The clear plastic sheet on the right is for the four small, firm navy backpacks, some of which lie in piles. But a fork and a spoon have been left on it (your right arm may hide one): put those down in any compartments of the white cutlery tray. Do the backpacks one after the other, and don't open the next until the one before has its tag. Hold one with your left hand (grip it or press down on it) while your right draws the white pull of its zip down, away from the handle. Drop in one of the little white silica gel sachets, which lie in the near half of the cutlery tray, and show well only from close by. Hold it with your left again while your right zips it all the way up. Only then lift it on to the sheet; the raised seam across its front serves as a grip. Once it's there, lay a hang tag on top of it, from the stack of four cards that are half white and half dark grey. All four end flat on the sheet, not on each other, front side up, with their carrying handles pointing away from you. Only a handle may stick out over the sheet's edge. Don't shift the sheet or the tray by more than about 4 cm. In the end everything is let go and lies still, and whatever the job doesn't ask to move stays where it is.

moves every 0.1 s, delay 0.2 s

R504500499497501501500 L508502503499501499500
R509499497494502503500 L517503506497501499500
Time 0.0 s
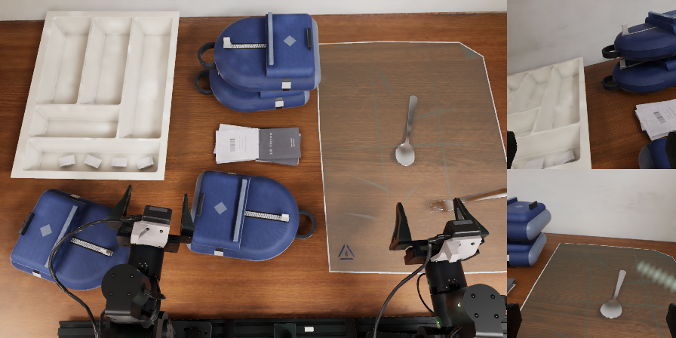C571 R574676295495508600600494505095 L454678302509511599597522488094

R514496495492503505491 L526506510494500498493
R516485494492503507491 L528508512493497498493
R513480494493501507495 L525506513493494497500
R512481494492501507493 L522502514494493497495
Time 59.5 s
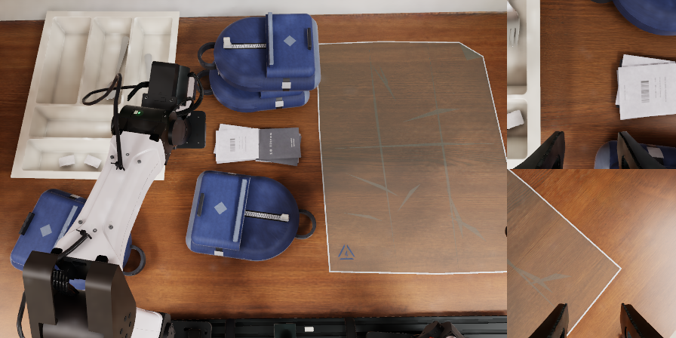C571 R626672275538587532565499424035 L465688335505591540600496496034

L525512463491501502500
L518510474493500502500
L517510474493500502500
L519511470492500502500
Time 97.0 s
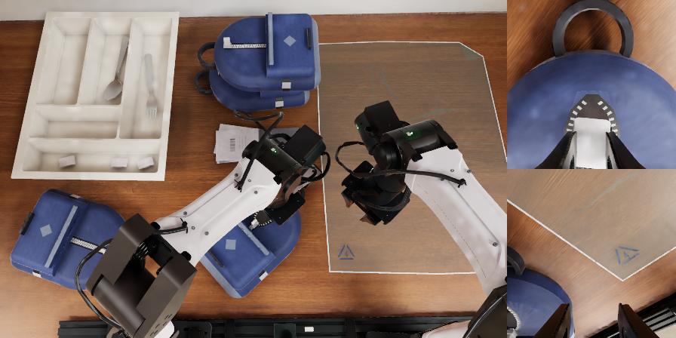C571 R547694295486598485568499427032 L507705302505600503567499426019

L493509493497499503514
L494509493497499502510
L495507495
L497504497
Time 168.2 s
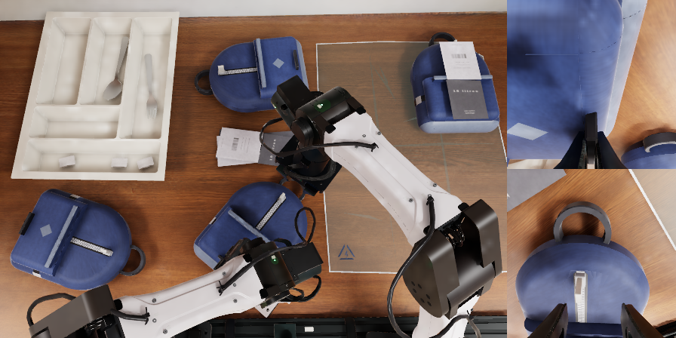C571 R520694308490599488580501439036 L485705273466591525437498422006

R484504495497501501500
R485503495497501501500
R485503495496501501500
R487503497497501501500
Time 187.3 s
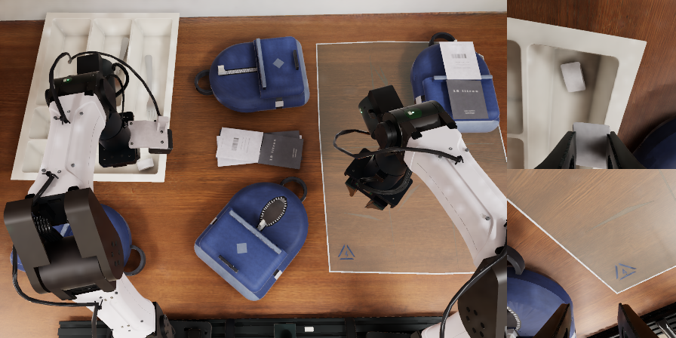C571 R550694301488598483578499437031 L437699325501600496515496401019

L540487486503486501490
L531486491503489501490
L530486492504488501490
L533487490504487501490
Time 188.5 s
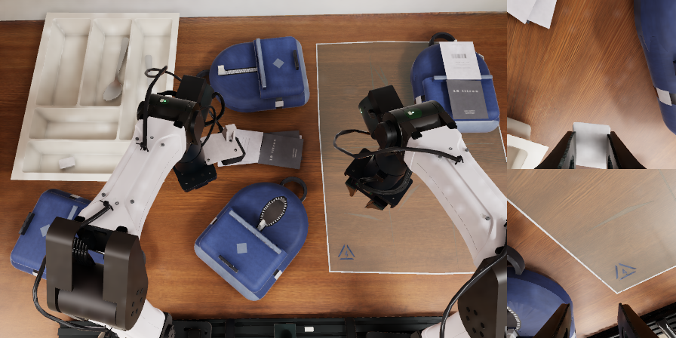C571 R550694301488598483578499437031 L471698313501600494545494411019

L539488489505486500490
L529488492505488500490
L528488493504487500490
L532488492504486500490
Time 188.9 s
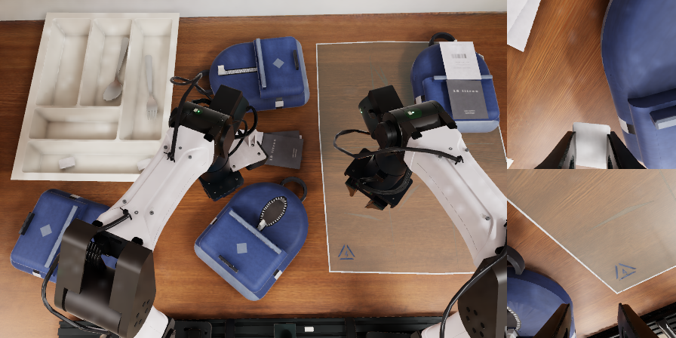C571 R550694301488598483578499437031 L482698309501600495555495417019

L540488491504486500490
L532488495505488500490
L532489497504487500490
L535490497504486500490
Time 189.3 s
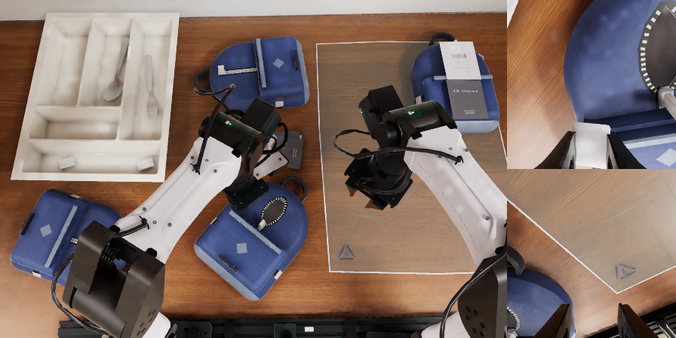C571 R550694301488598483578499437031 L492698305501600495564496423019

L539491496504487500490
L531491498504489500490
L521497501504491499490
L515502504504493499490
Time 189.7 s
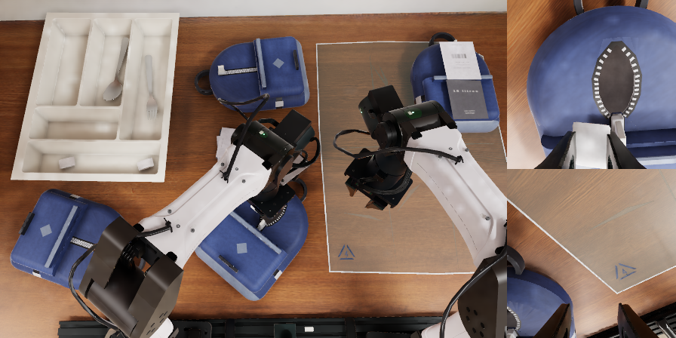C571 R550694301488598483578499437031 L502698301501600496572497431019

L512506504504496499490
L509508501502498501490
L504506498
L502506499
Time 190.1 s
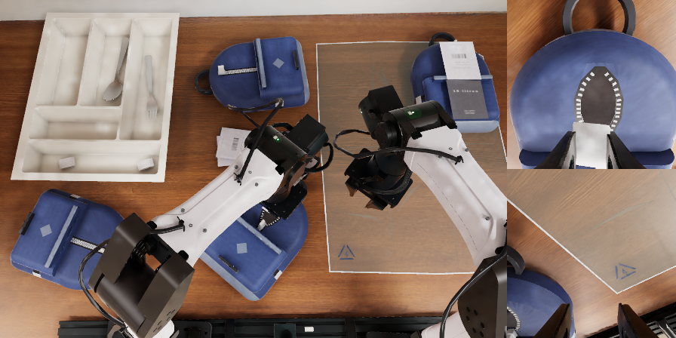C571 R550694301488598483578499437031 L507700302503600498577497437019

L502505500
L501506500
L501507499
L501507499
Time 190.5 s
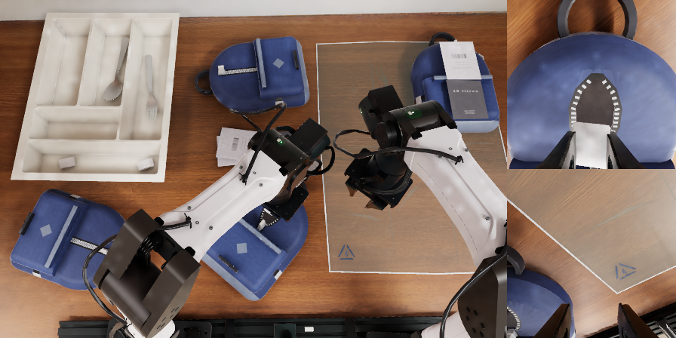C571 R550694301488598483578499437031 L507703302502600498578497438019

L501505500
L501502500
hold
hold
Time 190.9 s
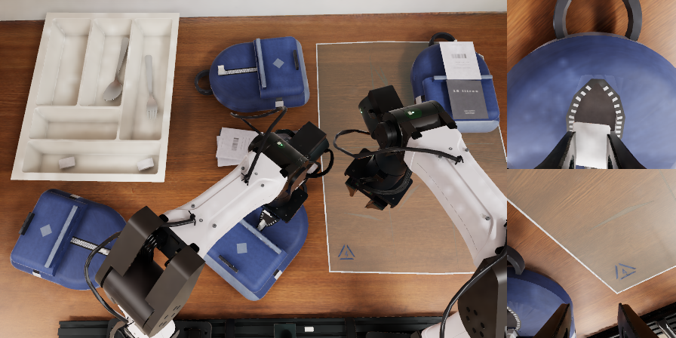C571 R550694301488598483578499437031 L507706301502600498578497438019

L501498500
L501498500
L501498500
hold
L500498501
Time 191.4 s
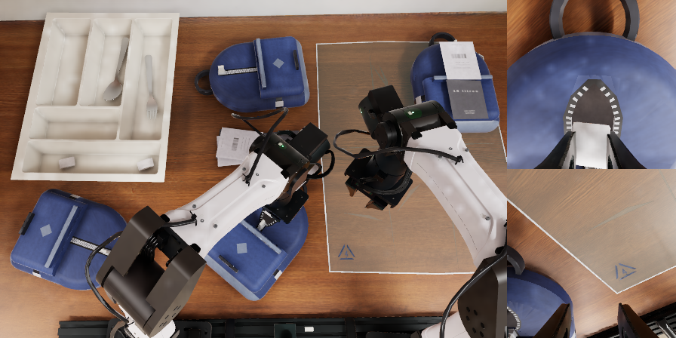C571 R550694301488598483578499437031 L508706301502600497578497437019

L500499502
L500499502
L500498501
hold
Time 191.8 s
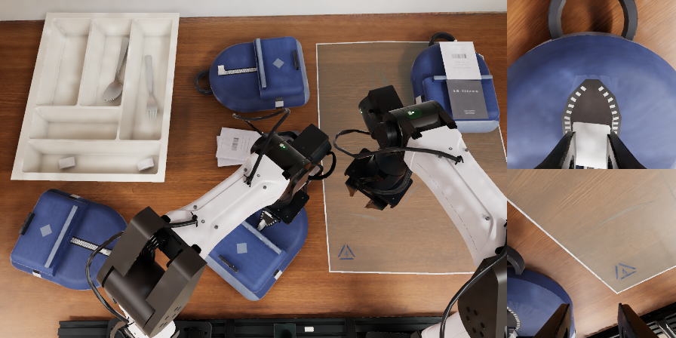C571 R550694301488598483578499437031 L508706301501600498578498437019

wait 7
L502503502
L504507503
L504507503
L502507501
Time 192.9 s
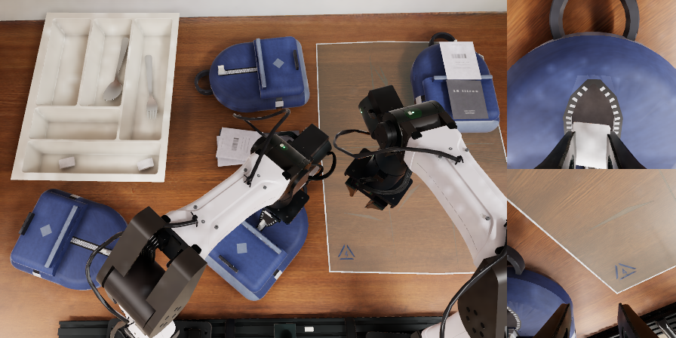C571 R550694301488598483578499437031 L508706301501600499577498437019

L501506500
L501505501
L501505500500500500514
L501505500500500500514
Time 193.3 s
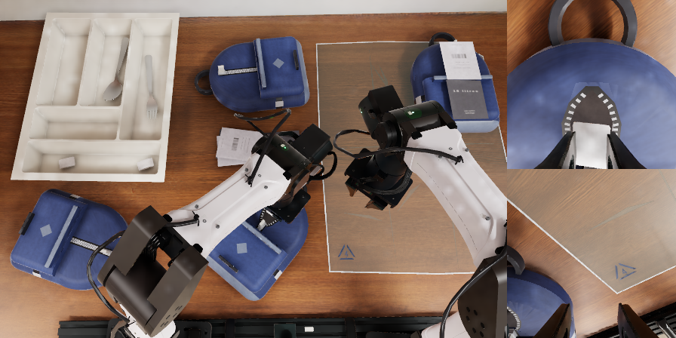C571 R550694301488598483578499437031 L508706302502600499577498437019

L500505499499500501510
L498505498
L498503499
hold
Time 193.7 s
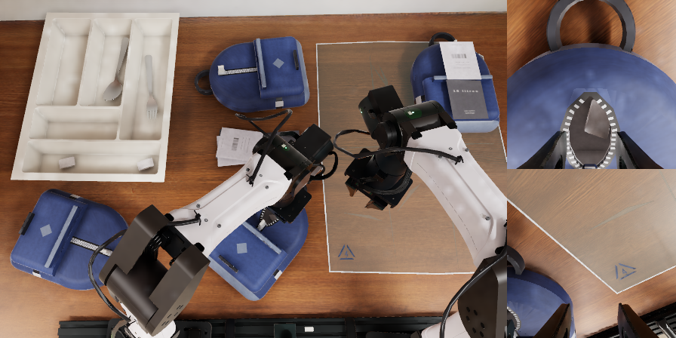C571 R550694301488598483578499437031 L509707302502600499577498436032

L499491499
L499482499
L498469498502494500500
L500457500505489499500
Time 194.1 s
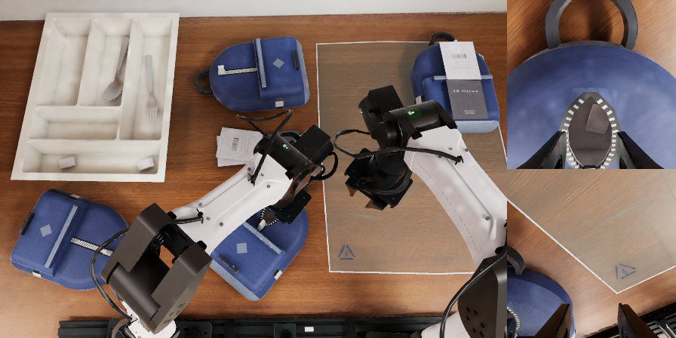C571 R550694301488598483578499437031 L508707301500600498577498436032

L498461498508483499500
L497468497511478499500
L493477494511474500500
L488485489509472502500
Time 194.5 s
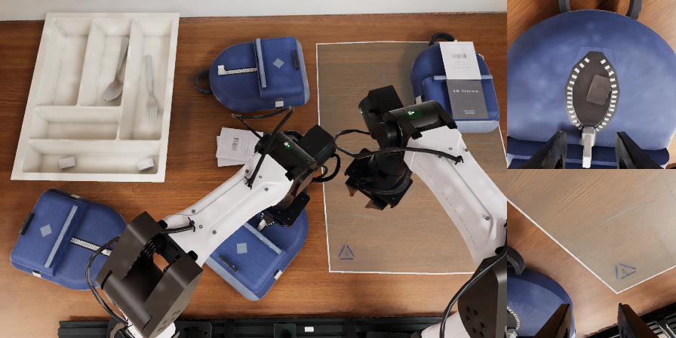C571 R550694301488598483578499437031 L506701298496600498583502444032

L484490486508471503500
L483491486509470503500
L483490486510470502500
L483490487510470502500
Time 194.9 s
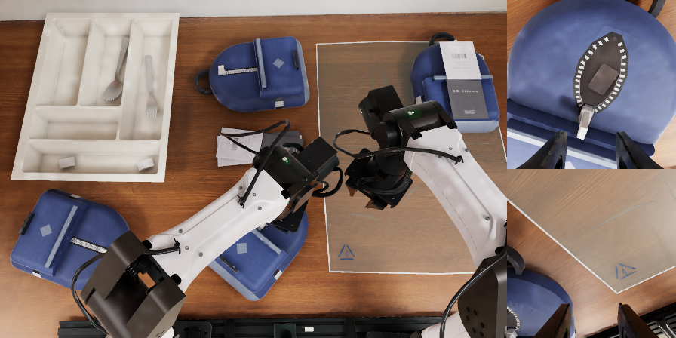C571 R550694301488598483578499437031 L504698294493600504594508466032

L483490487510470502500
L483491487511470502500
L483492487512471501500
L483492487512471501500
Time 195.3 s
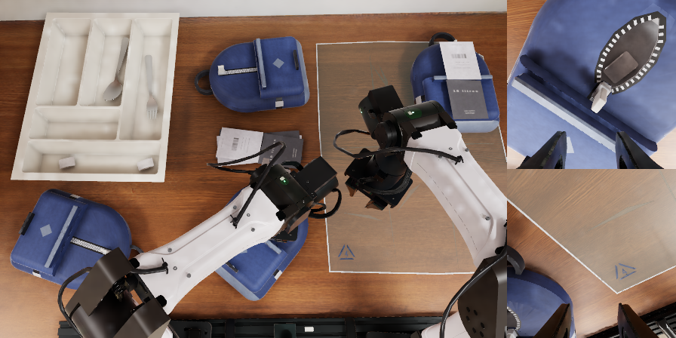C571 R550694301488598483578499437031 L499697289488599509599513492032

L482491488512470500505
L483492488513470500505
R493500498 L483492488513471500500
R485500497 L483492487513471500500
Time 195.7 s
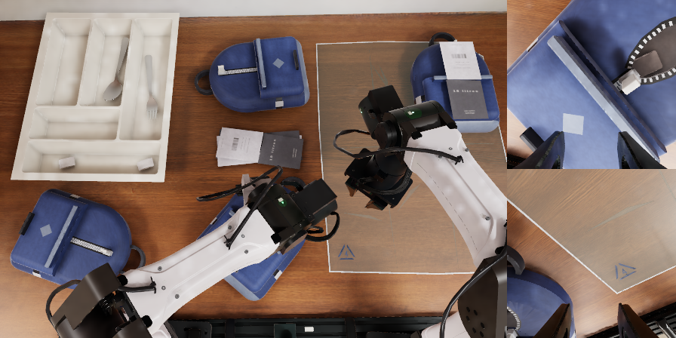C571 R550694301488598483578499437031 L495696284482597515597515520035

R472501495 L483493489513473499500
R460501493 L485493490513474499500
R460501494 L486494493512478499500
R458501497 L487494493512479498500
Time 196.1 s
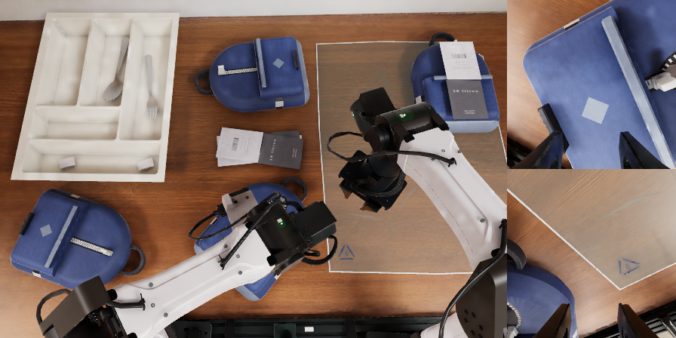C571 R546694299489598482578498438031 L491695279476595519589513544036

R455501499501503502500 L486494492511480498500
R455500498501502502500 L487494492511481498500
R454500496501503502500 L488498493511481499500
R452500496501503502500 L487501493511482499500
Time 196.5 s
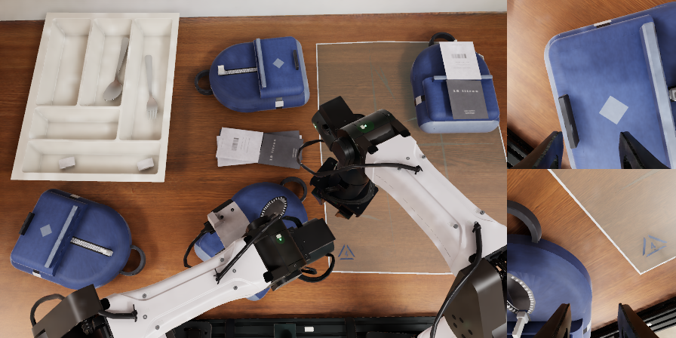C571 R533695297490598482579497439031 L488694275472593523579508561036

R453501496500503502500 L487502493510483499500
R457501496500503501500 L490506496508487498500
R462501497 L493509499506491498500
R466500498 L495510500504495498500
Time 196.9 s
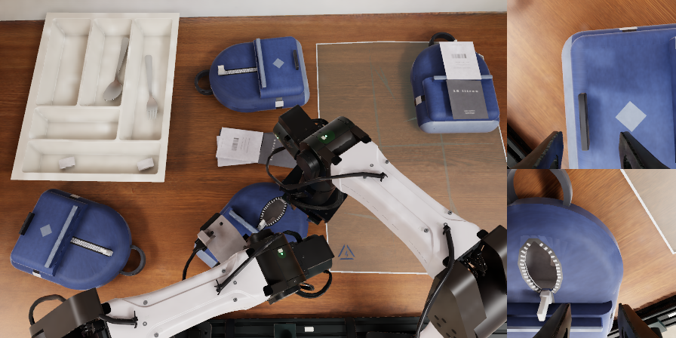C571 R520695295490598483579498439031 L485696272468591526568503573036

R471500498 L496509501503497499500
R476501498 L497507501503498499500
R481501498 L497505501
R482501499 L496505501
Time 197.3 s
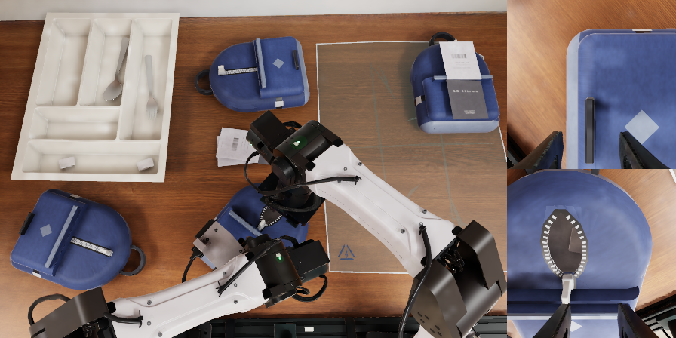C571 R512695294490598484578498437031 L484700272468591526565501576036

R483501499 L497506501
R483501498 L497507501
R483501497 L497508501
R483501497 L496509500
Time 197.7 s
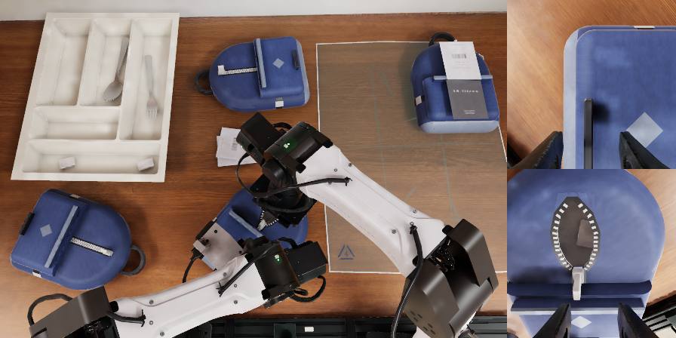C571 R509695293489598484577498436031 L484702272469591527564499577036

R486501498 L496507500
R489501498 L496504500
R491501499 L497501501
R491501498 L497501501
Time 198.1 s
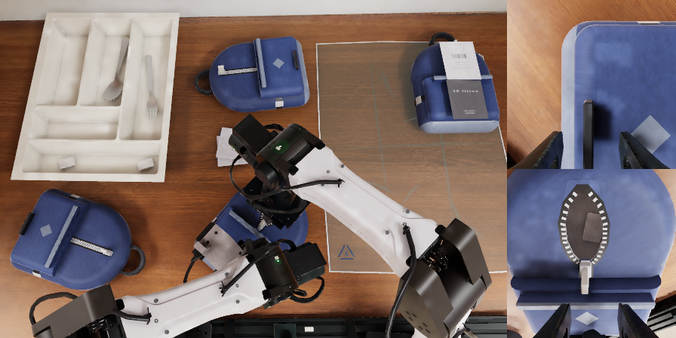C571 R506695293489598484577498436031 L484704272469591527564499577036

R491501498 L497501501
R491501498 L496501501
R493501498 L497500501
R496500499
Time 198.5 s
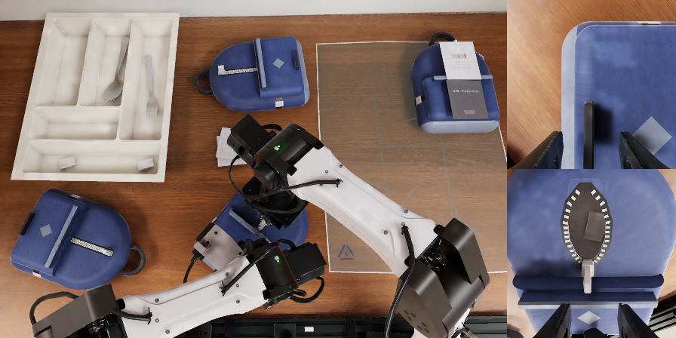C571 R505695293489598484577498436031 L484704272469591527564499577036

hold
L500500500500500500464
L500500500500500500464
L500500500500500500488
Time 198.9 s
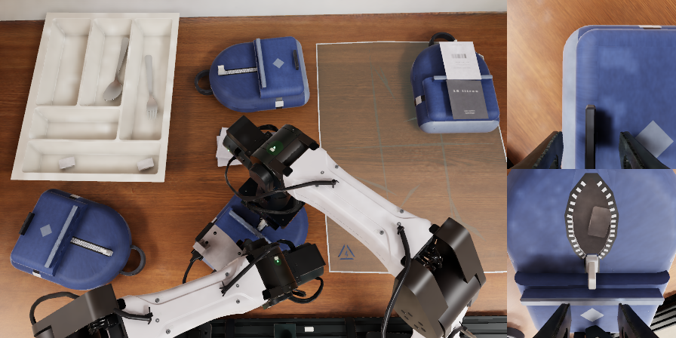C571 R504695293489598484577499436031 L484705272468591528564499577024

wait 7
R500505500
R499510500
R499516500
R501521497
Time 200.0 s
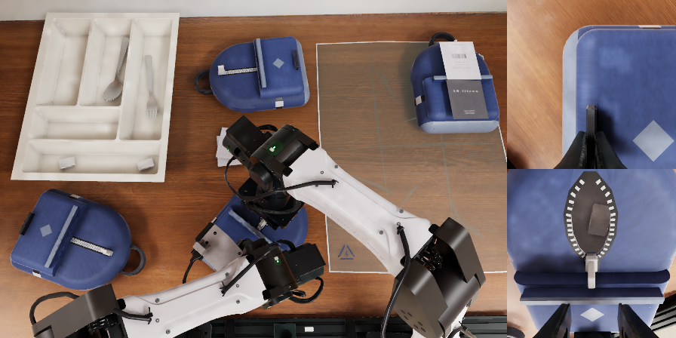C571 R503695293488598484577499437031 L484704272468590528564499577006

R504523494497500498500
R505521494497500498500
R505518494
R505514495
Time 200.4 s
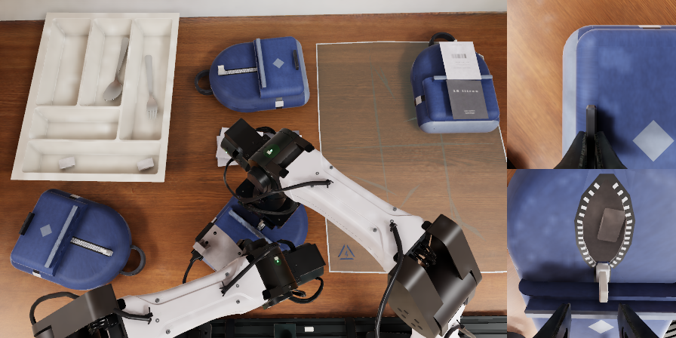C571 R502699294487598485577501437031 L484704272468590528564499577006

R505514495
R505515495
R506517495
R506515494498500498500
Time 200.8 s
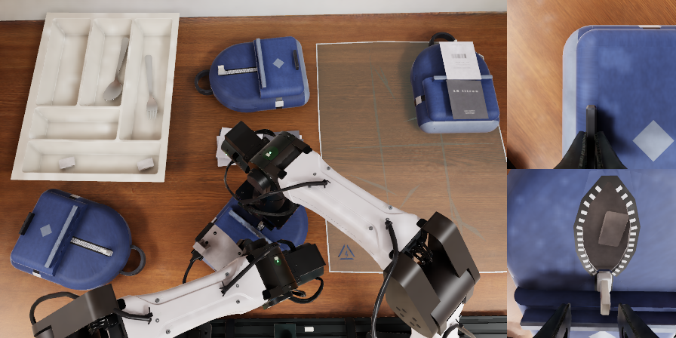C571 R502702294487598485577501437031 L484704272468590528564499577006

R506512494
R506509495
R505508495
R505508495
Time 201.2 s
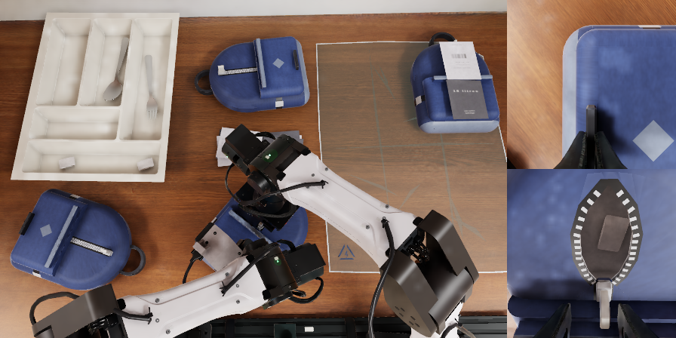C571 R502704294487598485577501437031 L484704272468590528564499577006

R505508495
R504506496
R502503498
hold
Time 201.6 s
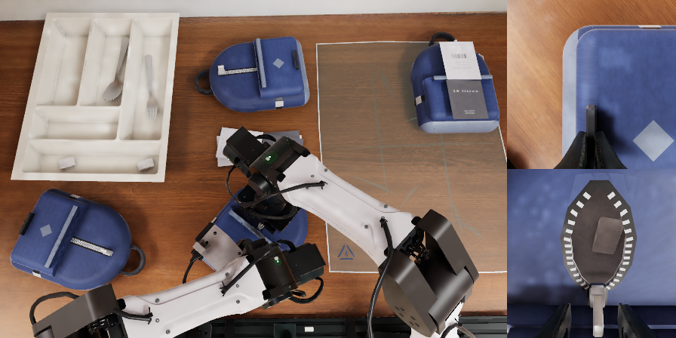C571 R503705293488598484577499437031 L484704272468590528564499577006

hold
hold
hold
R500499500500500500469
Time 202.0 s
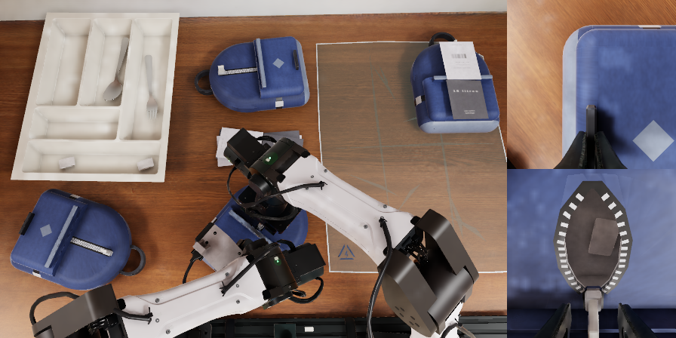C571 R503706292488598484577499437031 L484704272468590528564499577006

R500499500500500500469
R500499500500500500490
R501499500500500500495
R501499500500500500495
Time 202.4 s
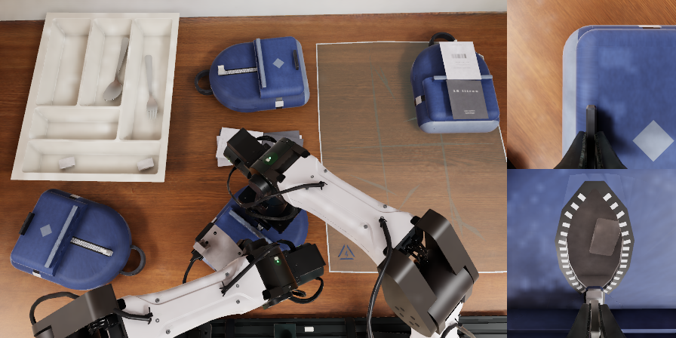C571 R503706293488598484577499437006 L484705272468590528564499577006

R500499500500500500495
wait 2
R505500506501500499495
R510500512502500498495
R516500520503500497495
R520500527505500497495
R526500535506500496495
R532501542507500495495
R535501546509500493495
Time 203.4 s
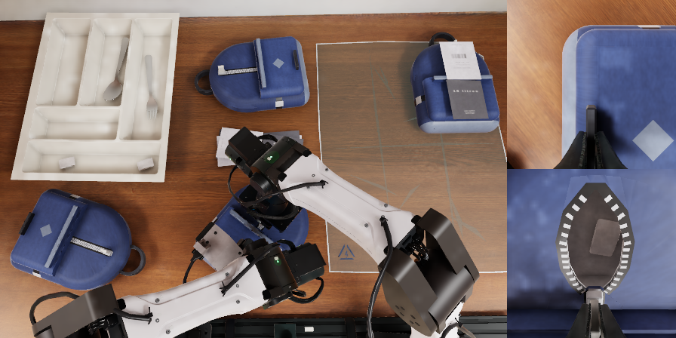C571 R504706293488598484578499437006 L484705272468590529564498577006

R537501548510500492495
R538501550511500491495
R539502551512500490495
R535502545512500490495
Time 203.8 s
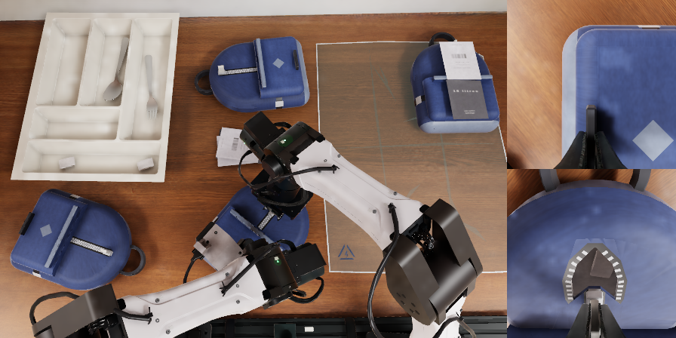C571 R509706300488598484578499437006 L484705273469590529564498576006

R535502544513500489495
R535502544513500488495
R536502546514500488495
R536502546514500487495
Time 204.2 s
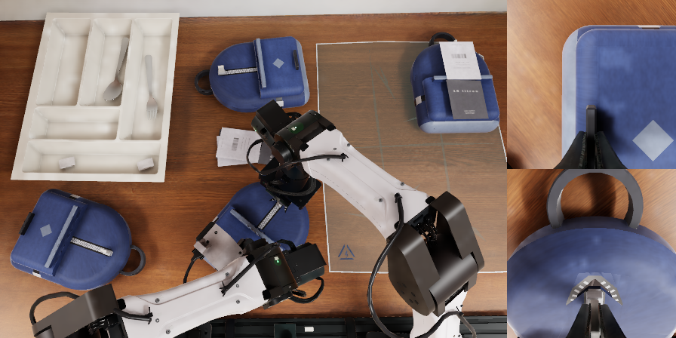C571 R513706304488598484578499437006 L484705273469590529565498576006

R533502542514500487495
R533502542514500487495
R534502543515500487495
R536503545515500487495
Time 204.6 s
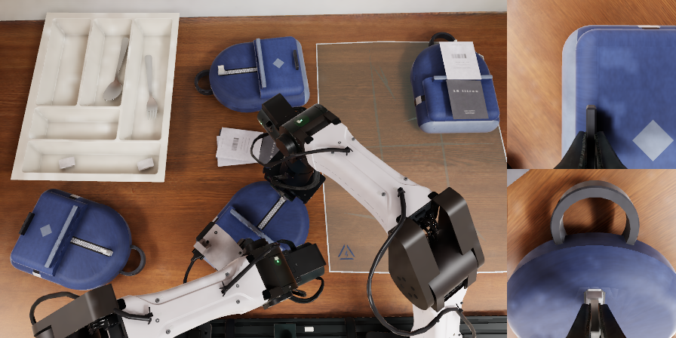C571 R514706306488598484578499437006 L484705273469590529564498577006

R538503547515500486495
R540502549516500486495
R540502548516501486495 L499500498
R539503547516501486495 L498500497
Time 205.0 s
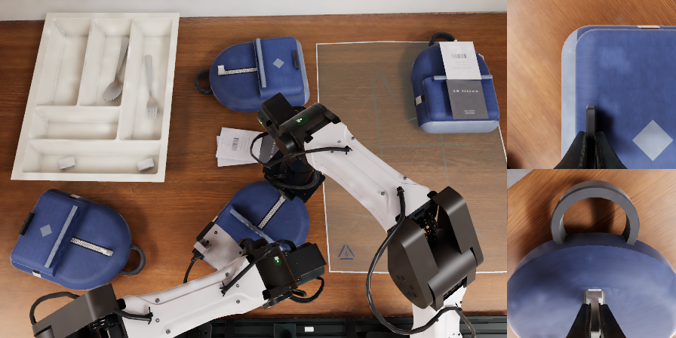C571 R514706307488598484578499438006 L484705273469590529564497577006

R539503546516501486495 L498500497
R539502546516501486495 L498500497
R539502546516501486495 L498500497
R539502546516501486495 L498500497
R539502546516501486495 L498500497
R539502546516501486495 L498500497
R529502535512501489495 L499499498499500500496
R519502523508501493495 L501499500
R510501513504500496495 L501499500500500500528
R501501502500500500495 L501499499500500500528
R502501503501501500527 L500489499500500500518
R502501504501501499527 L500480500
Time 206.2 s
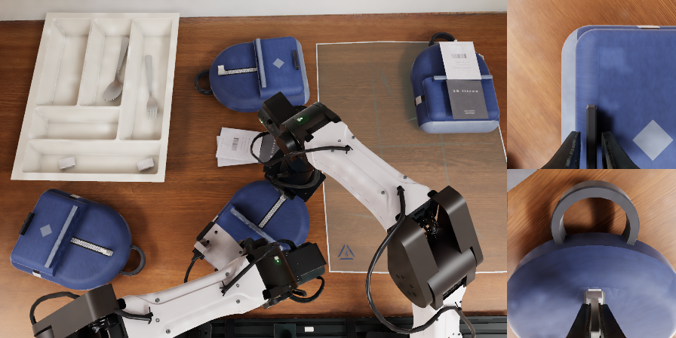C571 R514706307488598484578500438006 L484705273469590530564497577023

R504492505501501499519 L496466503499503498500
R505482507500501500500 L494453508499507494500
R504473508502496501500 L482462511498513493500
R499468511505492502500 L474478513496517493500
